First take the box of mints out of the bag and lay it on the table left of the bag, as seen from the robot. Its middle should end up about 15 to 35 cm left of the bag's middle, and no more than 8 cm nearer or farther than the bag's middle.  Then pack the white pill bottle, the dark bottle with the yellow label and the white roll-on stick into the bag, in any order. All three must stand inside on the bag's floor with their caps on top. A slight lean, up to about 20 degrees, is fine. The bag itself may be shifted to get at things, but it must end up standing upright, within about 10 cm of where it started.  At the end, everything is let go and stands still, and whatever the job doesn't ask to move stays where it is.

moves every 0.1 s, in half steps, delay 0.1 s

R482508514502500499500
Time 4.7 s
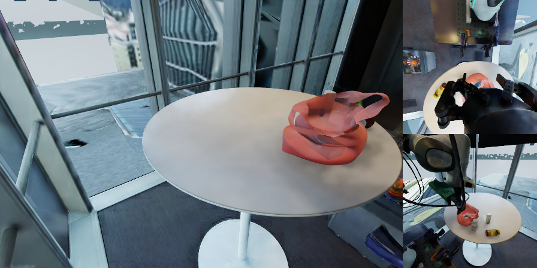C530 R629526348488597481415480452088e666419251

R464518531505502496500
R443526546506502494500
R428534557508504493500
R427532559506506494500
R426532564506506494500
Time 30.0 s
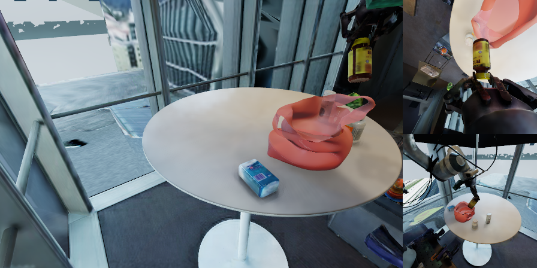C530 R608525396519588544405506530039e651418276

R441476479532504494490
R441478481534506495490
R434480477538506494490
R449480485530506495490
R450486487531506492490
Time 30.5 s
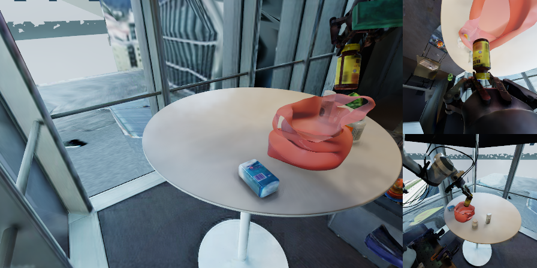C530 R595526386521578558405503530039e650417273

R453490492533506491490
R452494494533506491490
R453498496531506492490
R458496507525506494490
R466498519524504496490
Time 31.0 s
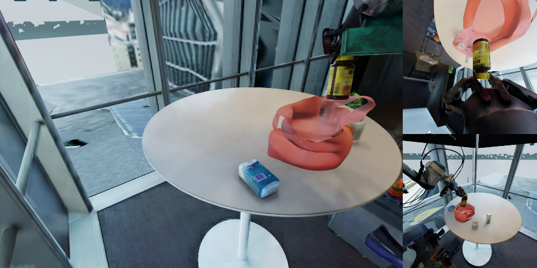C530 R588529379525568569405503532039e647417273

R475500527520504498490
R480502530520504496490
R480500530518504496490
R478498528518504496490
R475498527518504498490
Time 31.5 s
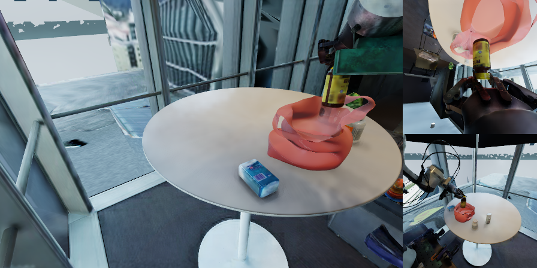C530 R587533378526564573405502532039e643418275

R475496527518504498490
R478494528516504497490
R480490530514502498490
R481484531512502498490
R481480533511502501490
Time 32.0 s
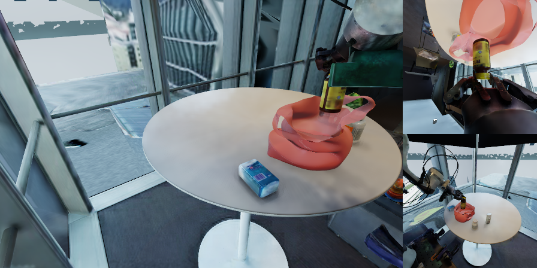C530 R586536377527561575405502532039e641418277

R481478533511502501490
R481476533511502501490
R481476533510502499490
R482480529508502499490
R484488522506502500490
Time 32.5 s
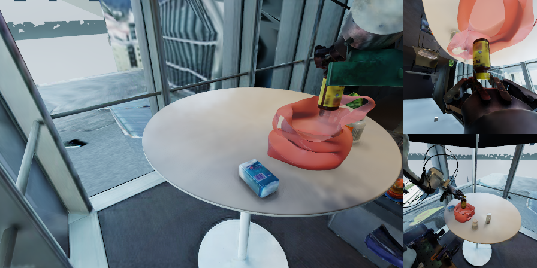C530 R586534379527559576406501533039e640419277

R487498513
R493502504
R498504501
hold
R504498499
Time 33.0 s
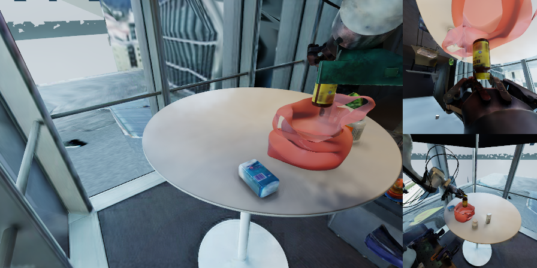C530 R583533382528557577406500534039e638419279

R503496497
R503496497
R503496497
R503496497
R503496497
R503496497
R503496497
R503496497
R503498497
R503500497
R503502497
R503502497
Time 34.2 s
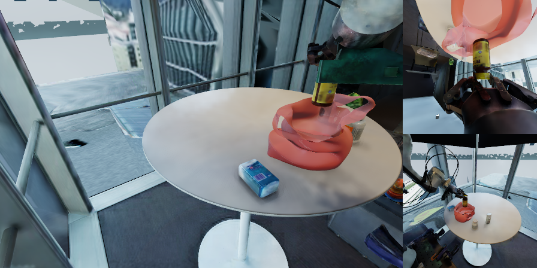C530 R583533382528557577406500534039e638419279

hold
hold
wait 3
R496504499500490500490
R489510497498478501490
R483516493498466501490
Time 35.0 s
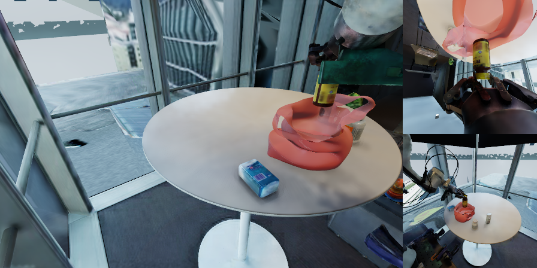C530 R583533381525556579405501530039e639419278

R480522492497460503490
R485524492497458505490
R485524492497456505490
R486524490499456504490
R486524490499456504490
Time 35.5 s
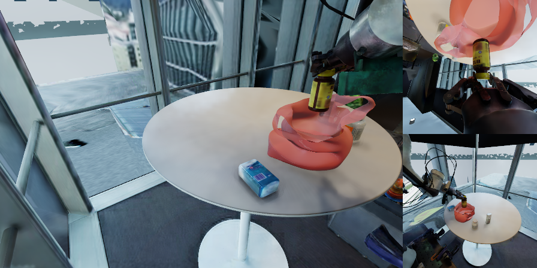C530 R578536380503555583400501502039e642418277

R486526490502458506490
R487528492502460506490
R489538493501464504490
R491550492499468503490
R494576496497480503490
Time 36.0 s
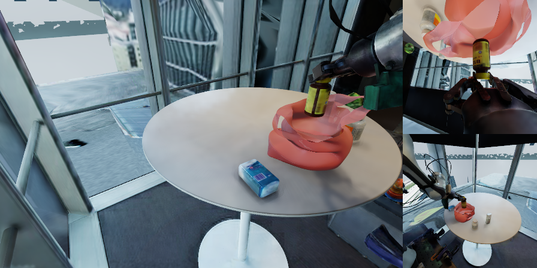C530 R576539378479551584403500475039e642419279

R497600499494490502490
R501596504494498500490
R500604506
R494608508
R490594509
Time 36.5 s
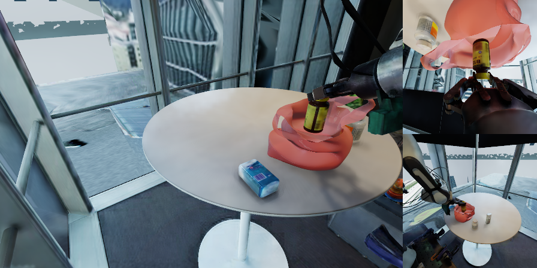C530 R576553377475551582404501471039e636422286

R490596516
R491596524495502504490
R487584531495502504490
R483576533493502504490
R483556526493502504490
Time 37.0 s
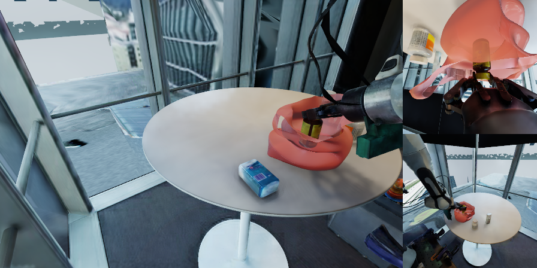C530 R576565379475551582404502471039e632426297

R485540519495502504490e498528551
R489528512495502504490e502520537
R494522508
R499520509
R498518507
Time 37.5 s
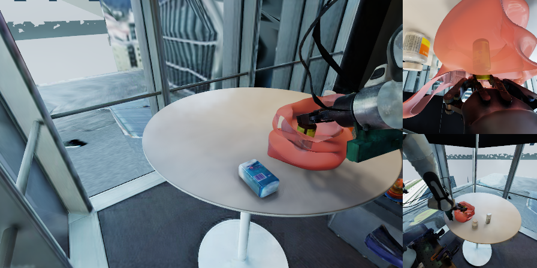C530 R574568380475551582404500471039e631429303

R498518507496500501514
R497514503498500501514
R496510501498500501514
R498504501498500501508e507504510
R504480486e518486486
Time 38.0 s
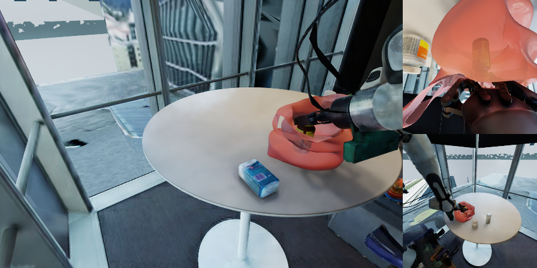C530 R574570381475552581404499471053e632430304

R511460475
R522426457
R532394437
R539384433498494482500
R542384436498488467500
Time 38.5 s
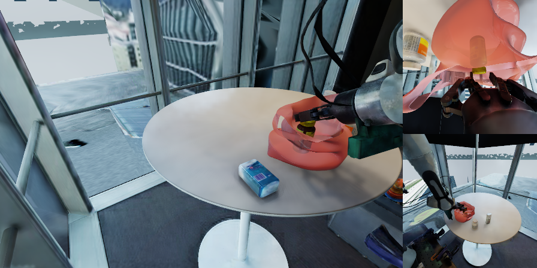C530 R573564378474554580405498470053e635427300

R548400453499484456500
R548418468497482453500
R553438481497482451500
R556450492494482449500
R556458499492482450500
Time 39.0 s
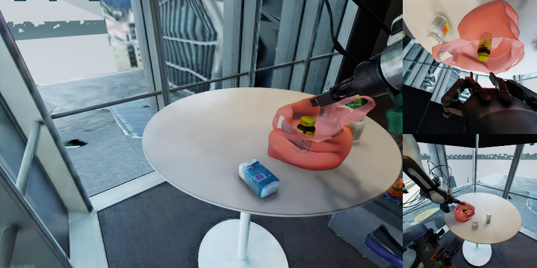C530 R579550373481562576413526458053e641419282

R555460501492480450500
R552460504491480452500
R550460505491478452500
R550462505489478453500
R550462505487476454500
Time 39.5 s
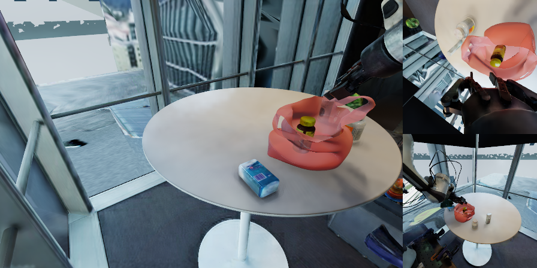C530 R587546376493570571430547447053e643418277

R554466506484476457500
R556466505482474457500
R559470506481472460500
R561472506478472463500
R561474506474470466500
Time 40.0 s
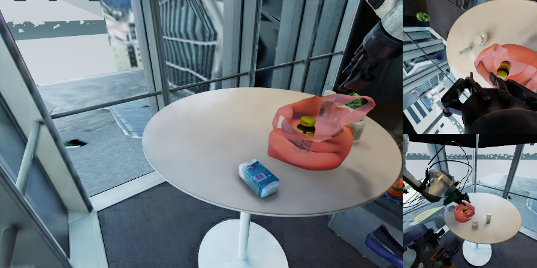C530 R597542381505579562458558430053e645418274

R561476506472468471500
R559480506469466476504
R556484505468464479500
R552490504465464484500
R550494505464464486500
